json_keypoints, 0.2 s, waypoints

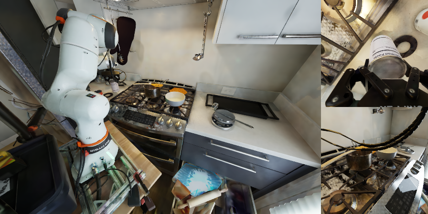R 384 597 147, 10 22 -97, -85 52 3, 77. Camera -13 -456 570, 58 56 -59, 68 -73 -2
{"arm": {"points": [372.0, 570.7, 263.9, 425.9, 571.3, 146.2, 342.8, 622.0, 148.7]}}

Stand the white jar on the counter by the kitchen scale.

{"arm": {"points": [356.9, 504.8, 302.1, 396.5, 509.4, 185.4, 351.6, 544.6, 185.5]}}
